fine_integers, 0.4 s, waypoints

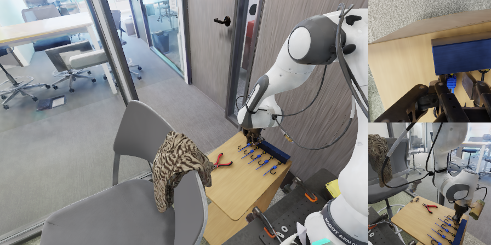R 468 -187 39, 1 4 -100, -100 6 0, 28. Camera 70 435 840, 65 -35 -67, -54 -83 -9
46781,-18728,3949,-21279,22677,402,2830

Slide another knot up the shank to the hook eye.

44877,-16844,5937,-21417,22500,478,2786
